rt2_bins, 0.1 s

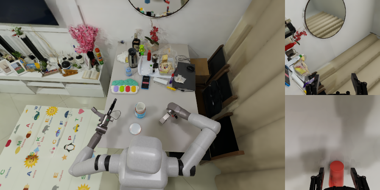R 483 -266 28, 21 -24 -95, 77 64 2, 58. L 493 258 244, 83 -38 40, -50 -22 84, 70. Camera -85 9 1313, 51 2 -86, 5 -100 1

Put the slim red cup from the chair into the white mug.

0 128 128 127 128 128 128 188 128 128 128 128 128 128 0
